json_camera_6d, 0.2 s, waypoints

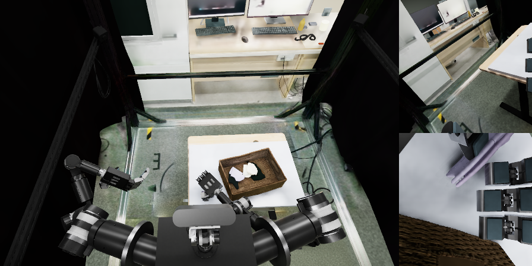R 54 390 1488, 31 58 75, 0 79 -61, 11, tips -108 -73 124, -94 -92 116, -65 -104 119, -43 -122 112. L -431 217 1305, -3 -55 84, 100 -5 0, 114, tips -112 41 144, -161 174 130, -136 196 129, -109 215 122. Camera 1509, -2 -57 -82
{"right": {"position": [0.054, 0.390, 1.488], "rotation": [0.952, -0.187, -0.244, -0.001, 0.792, -0.611], "gripper": 0.011, "thumb": [-0.108, -0.073, 0.124], "index": [-0.094, -0.092, 0.116], "middle": [-0.065, -0.104, 0.119], "ring": [-0.043, -0.122, 0.112]}, "left": {"position": [-0.431, 0.217, 1.305], "rotation": [-0.046, -0.836, -0.547, 0.999, -0.055, -0.001], "gripper": 0.114, "thumb": [-0.112, 0.041, 0.144], "index": [-0.161, 0.174, 0.130], "middle": [-0.136, 0.196, 0.129], "ring": [-0.109, 0.215, 0.122]}}

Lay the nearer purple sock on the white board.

{"right": {"position": [0.057, 0.386, 1.500], "rotation": [0.952, -0.183, -0.245, -0.003, 0.796, -0.606], "gripper": 0.010, "thumb": [-0.108, -0.073, 0.124], "index": [-0.094, -0.092, 0.116], "middle": [-0.065, -0.104, 0.119], "ring": [-0.043, -0.122, 0.112]}, "left": {"position": [-0.431, 0.217, 1.305], "rotation": [-0.048, -0.836, -0.547, 0.998, -0.056, -0.002], "gripper": 0.114, "thumb": [-0.112, 0.041, 0.144], "index": [-0.160, 0.174, 0.130], "middle": [-0.135, 0.196, 0.130], "ring": [-0.109, 0.215, 0.122]}}
